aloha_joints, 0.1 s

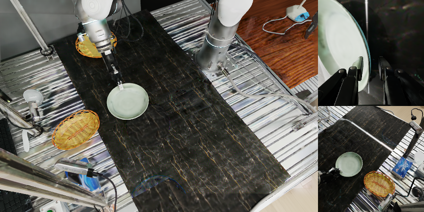R joints -32 -40 18 103 29 36 -37, 501 -57 23, 0 60 -80, 0 -80 -60, 24. Camera 611 507 894, -24 -39 -89, -88 47 3
[-0.551, -0.702, 0.315, 1.796, 0.509, 0.634, -0.652, 0.26]

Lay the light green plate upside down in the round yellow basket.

[-0.551, -0.702, 0.315, 1.796, 0.510, 0.634, -0.651, 0.00]
